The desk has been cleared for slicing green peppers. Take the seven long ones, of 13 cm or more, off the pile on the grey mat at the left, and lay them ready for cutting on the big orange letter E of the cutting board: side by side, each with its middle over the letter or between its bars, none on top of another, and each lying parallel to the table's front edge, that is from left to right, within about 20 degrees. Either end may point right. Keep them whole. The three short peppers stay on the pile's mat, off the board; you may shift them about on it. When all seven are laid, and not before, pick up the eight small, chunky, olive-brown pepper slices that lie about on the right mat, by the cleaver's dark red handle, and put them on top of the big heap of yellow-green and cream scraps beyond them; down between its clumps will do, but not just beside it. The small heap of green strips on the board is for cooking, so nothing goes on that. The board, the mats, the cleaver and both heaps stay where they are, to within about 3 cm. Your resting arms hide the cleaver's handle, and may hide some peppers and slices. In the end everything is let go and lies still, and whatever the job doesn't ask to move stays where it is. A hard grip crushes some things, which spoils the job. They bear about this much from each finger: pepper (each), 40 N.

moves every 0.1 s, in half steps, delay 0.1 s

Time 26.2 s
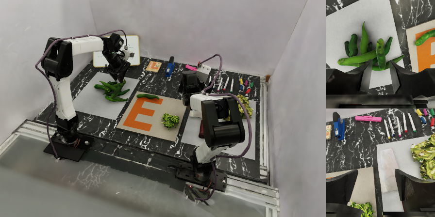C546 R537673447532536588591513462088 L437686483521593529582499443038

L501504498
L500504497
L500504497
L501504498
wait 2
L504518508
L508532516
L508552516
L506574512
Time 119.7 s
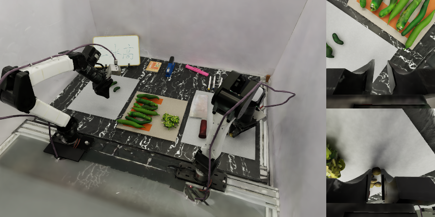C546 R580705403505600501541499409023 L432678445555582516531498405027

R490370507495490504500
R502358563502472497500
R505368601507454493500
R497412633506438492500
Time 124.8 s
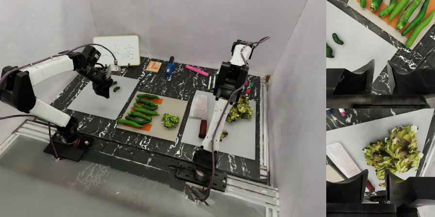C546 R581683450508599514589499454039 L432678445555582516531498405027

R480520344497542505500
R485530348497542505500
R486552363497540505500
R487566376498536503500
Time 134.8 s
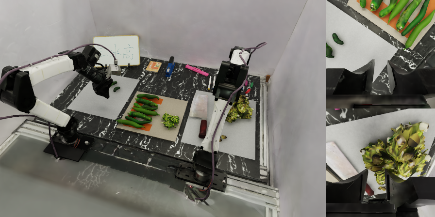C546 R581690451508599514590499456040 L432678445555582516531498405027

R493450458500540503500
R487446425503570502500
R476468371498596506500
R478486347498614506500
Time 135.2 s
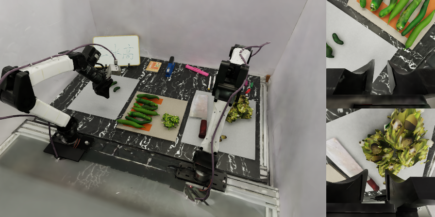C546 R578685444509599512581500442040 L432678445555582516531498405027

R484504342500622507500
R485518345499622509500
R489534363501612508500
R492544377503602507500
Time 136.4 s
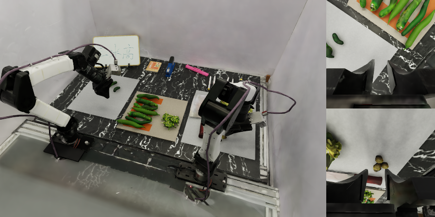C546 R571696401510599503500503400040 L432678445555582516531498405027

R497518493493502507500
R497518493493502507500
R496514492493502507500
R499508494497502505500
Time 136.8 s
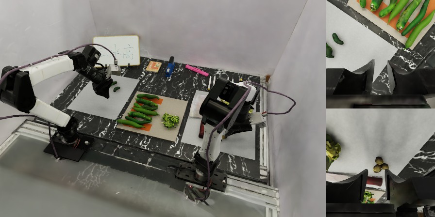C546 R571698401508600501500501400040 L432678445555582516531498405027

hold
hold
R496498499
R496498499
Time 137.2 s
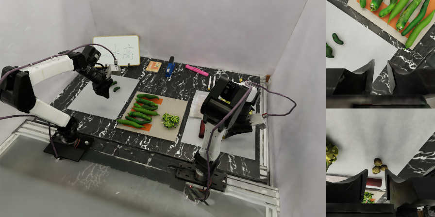C546 R571698400507600500499500400040 L432678445555582516531498405027

R496500499
R496500499
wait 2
R502512501500488500500
R508526503501476498500
R508538503501478498500
R508546506502484497500
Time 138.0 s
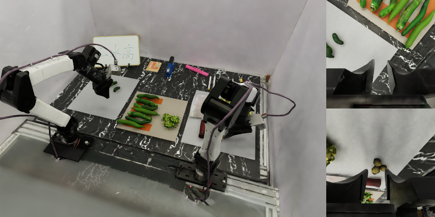C546 R570701400506600500504499400040 L432678445555582516531498405027

R507538505502492497500
R507526505502494497500
R507514507504494498500
R509508509504496498500
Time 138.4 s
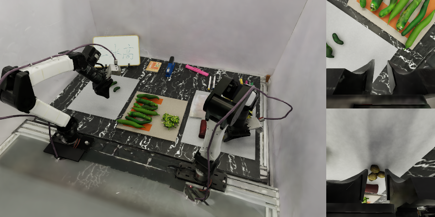C546 R570705399505600499506499400040 L432678445555582516531498405027

R507506507504496498500
R507504505
R507504505
R507504505
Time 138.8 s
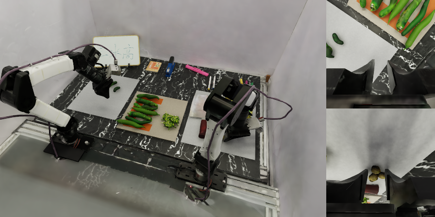C546 R570705399505600500506499400040 L432678445555582516531498405027

R507502505
R504502501
hold
hold
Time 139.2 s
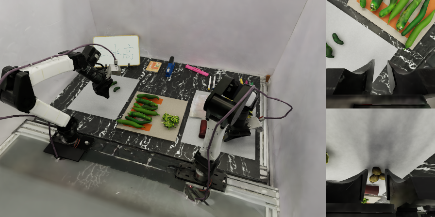C546 R571706400506600501507500400040 L432678445555582516531498405027

hold
hold
R500500500498500499495
R500500500498500499495
R500500500498500499494
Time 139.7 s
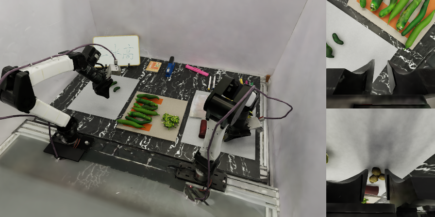C546 R571706400506600501508500400038 L432678445555582516531498405027

R500500500498500499494
R500500500498500499495
R500500500500500500494
R500500500500500500494
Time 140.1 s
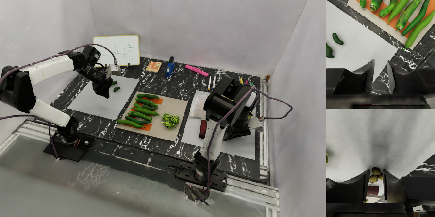C546 R571706400506600501508500400031 L432678445555582516531498405027

R500500500500500500494
R500500500500500500494
R500500500498500499494
R500500500500500500494
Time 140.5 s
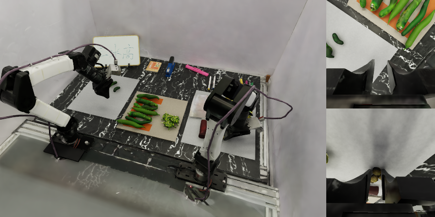C546 R571706400506600501508500400023 L432678445555582516531498405027

R500500500500500500494
R500500500500500500495
R500500500500500500495
R493480490496498502507
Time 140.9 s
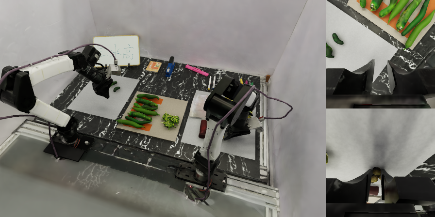C546 R571706400506600501508500400022 L432678445555582516531498405027

R484460481493498507500
R491414489493488507500
R505372503496478502500
R541362553503450495500
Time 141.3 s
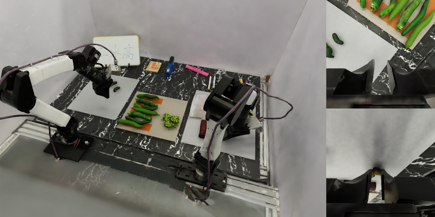C546 R570701398503600497509497400022 L432678445555582516531498405027

R560374581506424492500
R573424605501404491500
R577468616497390493500
R574492614496392495500
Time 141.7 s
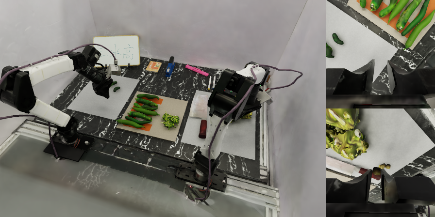C546 R583684417509599506545501411022 L432678445555582516531498405027

R575492612499394494500
R565486602505408493500
R555484592508420496500
R539498574507438497500
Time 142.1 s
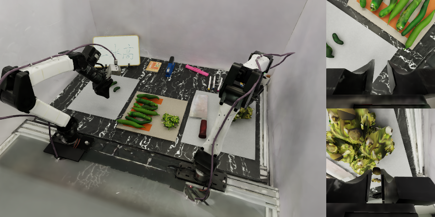C546 R596685432511599509576498436022 L432678445555582516531498405027

R529514562508452499500
R511526537504468501500
R498526523503480502500
R497510522506488502500
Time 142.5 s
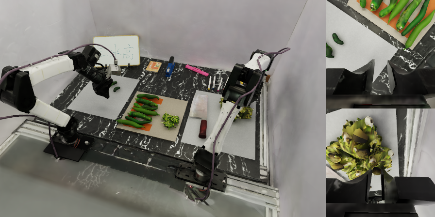C546 R601689439509599511588497452022 L432678445555582516531498405027

R495502521509492501500
R494500515508494503500
R494500515508496503500
R492500514505496503500
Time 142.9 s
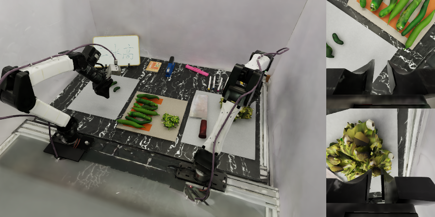C546 R601690440510599512589497455022 L432678445555582516531498405027

R494500513505496503500
R492500511505496503500
R495500511
R497498508
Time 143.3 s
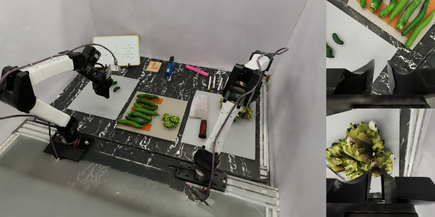C546 R601690441508599513590499455022 L432678445555582516531498405027

R499498504
hold
hold
hold
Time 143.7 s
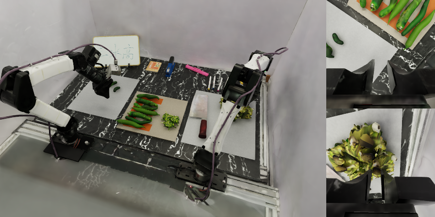C546 R600690441507599514590500456022 L432678445555582516531498405027

R503498500501500498519
R503498500501500498519
R503498500501500498515
hold
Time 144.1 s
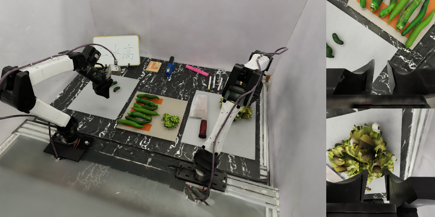C546 R600690442508599515590500456040 L432678445555582516531498405027

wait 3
R497482493497498500500
R494466491496498502500
R474450474497484500500
R456440459498472499500
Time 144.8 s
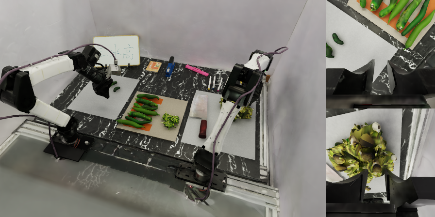C546 R600689441507599515590500457040 L432678445555582516531498405027

R421458427496460499500
R398464409497450498500
R388472402498446499500
R392482404500444497500
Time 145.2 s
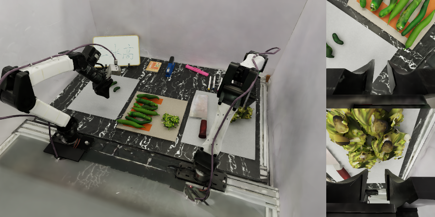C546 R588686428503600509597500474040 L432678445555582516531498405027

R397494410500446497500
R397502410500448497500
R411522425502454497500
R425538440503460495500
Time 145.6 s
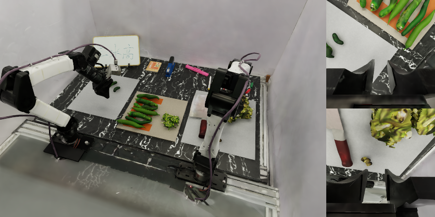C546 R568686410500600507600500504040 L432678445555582516531498405027

R454556465502474497500
R474566484502484497500
R492554497501494498500
R497542498501498498500
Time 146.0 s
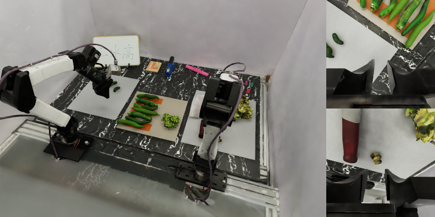C546 R561695403499600506599500515040 L432678445555582516531498405027

R500522503
R500514500
R500508500
R498506499
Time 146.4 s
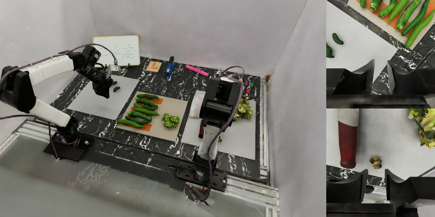C546 R561697404500600508599499515040 L432678445555582516531498405027

R498506496
R498504496
R499504494
R499504494
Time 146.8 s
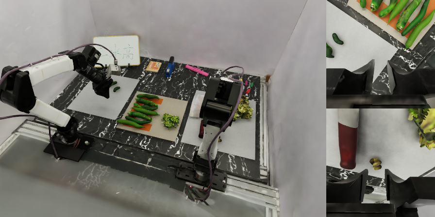C546 R561698404500600507599499516040 L432678445555582516531498405027

R501502496
R500500497
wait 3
R499514502
R497528508503500500500
R498540506
R498544506
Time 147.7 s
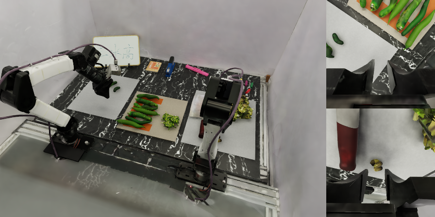C546 R560700403499600505599500516040 L432678445555582516531498405027

R503532507504502498500
R501522508503502500500
R503510510
R503506510
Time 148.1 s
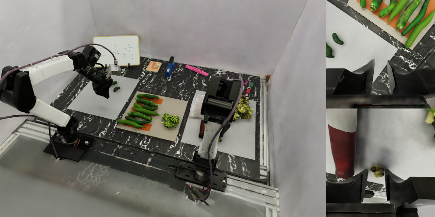C546 R560706403499600504599501517040 L432678445555582516531498405027

R503502507
R503502507
R501500506
R502502504
R502500504
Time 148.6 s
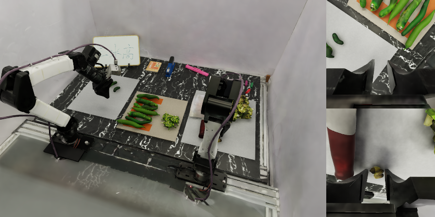C546 R560706403499600505599500517040 L432678445555582516531498405027

hold
hold
R502500501503502500495
R500500503503502500495
R502500501501502498494
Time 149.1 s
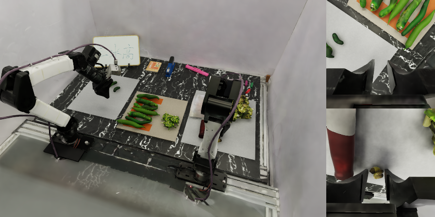C546 R560706403499600505599500516038 L432678445555582516531498405027

R499500502502500501494
R499500502502500501495
R499500502502500501494
R497500500502500501494
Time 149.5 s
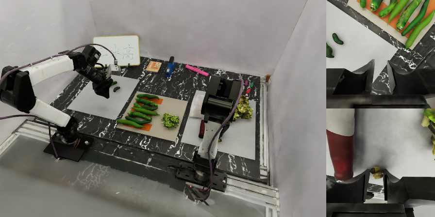C546 R561706403500600505599499516031 L432678445555582516531498405027

R497500500502500501494
R497500500500500500494
R497500500500500500494
R498500499500500500494
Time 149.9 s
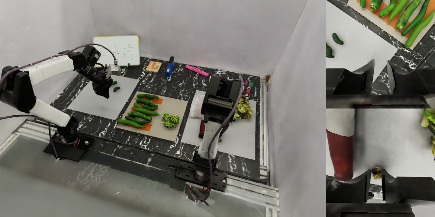C546 R561706403500600506599499516023 L432678445555582516531498405027

R498500499500500500494
R498500499500500500495
R498500499500500500495
R495480487493498503507
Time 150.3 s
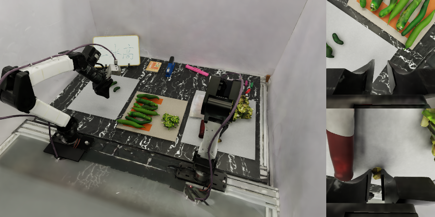C546 R561706403500600506599499516022 L432678445555582516531498405027

R490460473488498506500
R495416479488502506500
R505374496494508505500
R544360546506524502500
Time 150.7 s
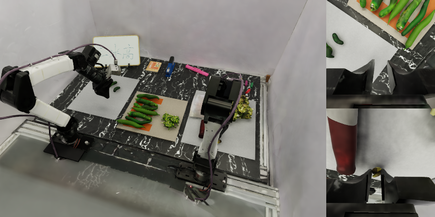C546 R560702401498600501599502516022 L432678445555582516531498405027

R574372569512540501500
R600420580509556501500
R608464586504562505500
R605490584503562507500
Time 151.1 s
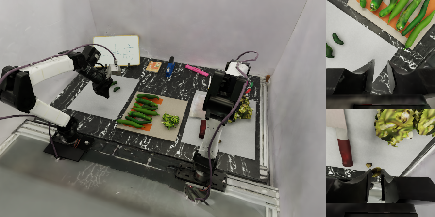C546 R575684417503599511600498493022 L432678445555582516531498405027

R605492584505560503500
R593486576509552501500
R582484568508544499500
R563502549507534500500
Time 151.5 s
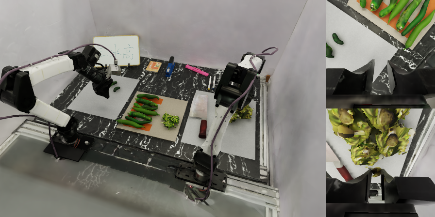C546 R589685430506599514595499470022 L432678445555582516531498405027

R551518539506528499500
R533528516500518500500
R524526507500512500500
R520510507501508498500
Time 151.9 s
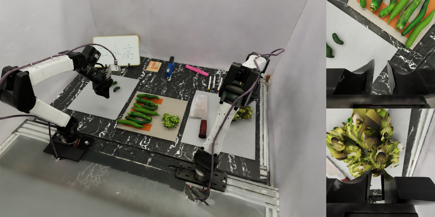C546 R595689436506599514591500459022 L432678445555582516531498405027

R518498503504506498500
R517496500
R516496499
R514496498
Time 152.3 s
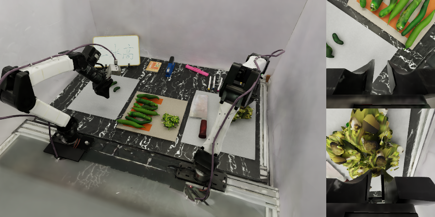C546 R595690436507599514591500458022 L432678445555582516531498405027

R514496498
R511496498
R509496501
R505496503
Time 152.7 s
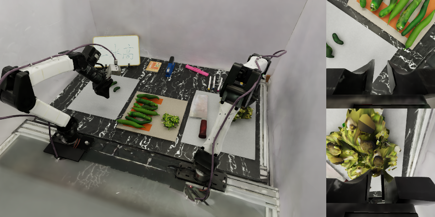C546 R597690436507599514590500457022 L432678445555582516531498405027

R502496504
hold
hold
hold
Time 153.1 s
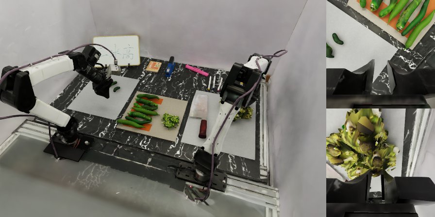C546 R597690436507599515590500457022 L432678445555582516531498405027

R498500499498498499519
R498500499498498499519
R498500499500498500515
hold
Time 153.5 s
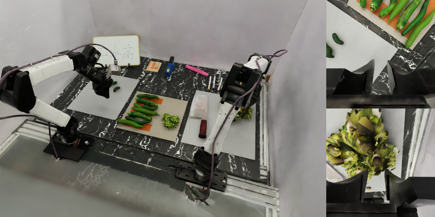C546 R597690436508599515590500457040 L432678445555582516531498405027

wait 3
R495480497499500502500
R493460493
R469450464
R445450436497502500500
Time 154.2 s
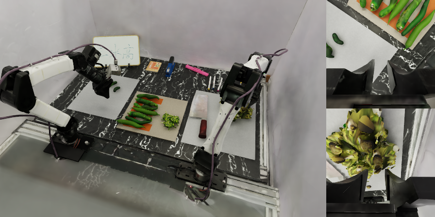C546 R597687436507599515590500457040 L432678445555582516531498405027

R408466394493502503500
R391474377494502501500
R385486372496502499500
R386500378496502499500
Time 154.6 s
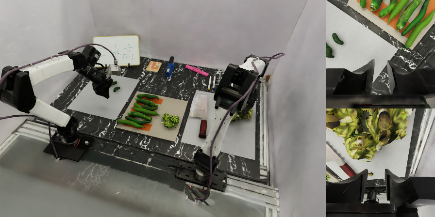C546 R581684416503600509590501456040 L432678445555582516531498405027

R398520394
R409536404
R439560437502502497500
R464576465
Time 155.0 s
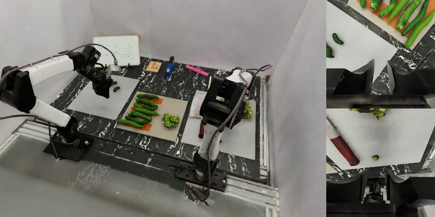C546 R567687400502600506590501457040 L432678445555582516531498405027

R485570487502500497500
R493560493500500497500
R497534500
R500520503
